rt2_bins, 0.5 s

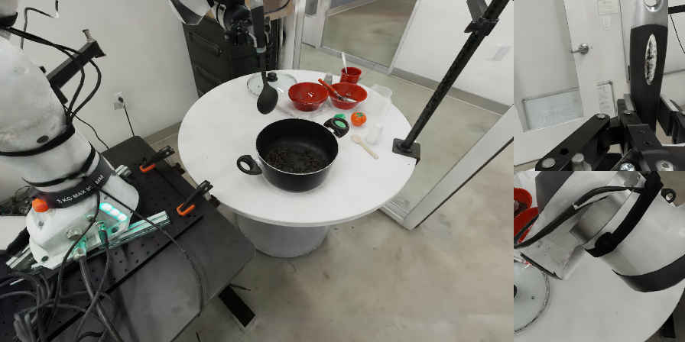R 480 -54 355, -40 -92 -1, -91 39 -13, 26. Camera 62 -463 550, 45 48 -76, 70 -71 -4

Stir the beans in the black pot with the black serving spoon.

0 138 156 91 192 97 121 255
